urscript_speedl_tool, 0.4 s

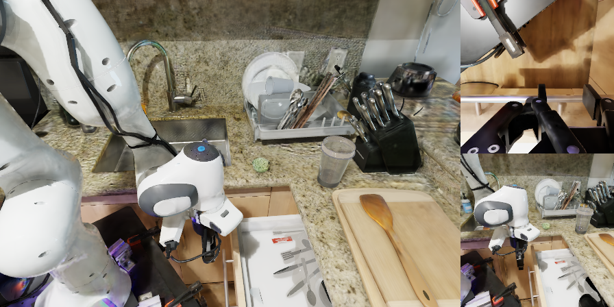R -55 644 403, 1 100 -1, -7 1 100, 45. Camera 779, 0 61 80, 100 0 0

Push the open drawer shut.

speedl(in_tool([-0.019, 0.001, 0.110, 0.00, -0.02, 0.01]), a=5)
rq_move(170)
